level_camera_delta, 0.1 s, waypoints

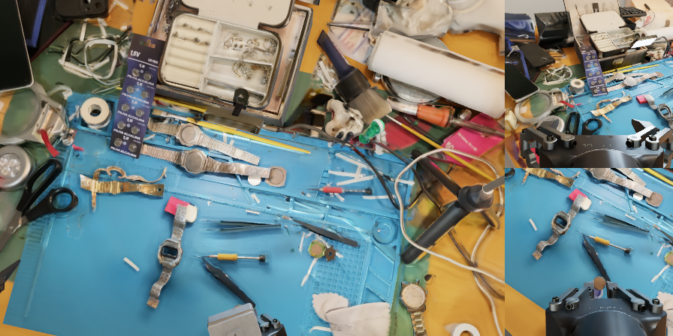R -15 722 -36, -10 95 30, 95 0 32, 18. L -322 646 63, 49 57 66, 81 0 -59, 103. Camera 770, 0 98 22, 100 0 0

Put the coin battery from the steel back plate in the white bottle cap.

R499504492500501500493
